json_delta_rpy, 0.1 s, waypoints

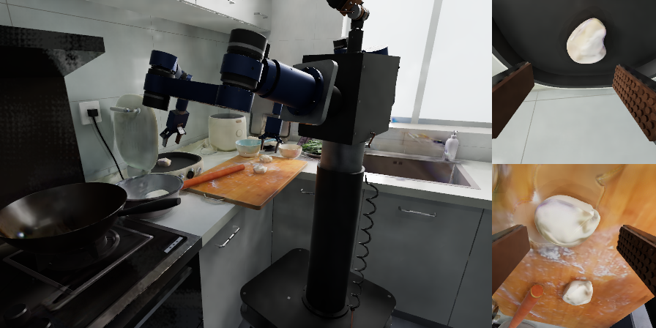R 461 -219 78, -1 30 -96, -89 -43 -12, 71. L 701 224 158, 47 6 -88, -12 99 0, 67. Camera -453 883 490, 66 -68 -32, -71 -70 0

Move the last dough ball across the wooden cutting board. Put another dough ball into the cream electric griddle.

{"right": {"position": {"x": 0.0, "y": 5.7, "z": 0.0}, "rotation": {"roll": -7.6, "pitch": -4.4, "yaw": 28.7}, "grip": 0.96}, "left": {"position": {"x": -0.7, "y": 0.0, "z": -0.9}, "rotation": {"roll": 0.0, "pitch": 0.0, "yaw": -0.4}, "grip": 0.90}}
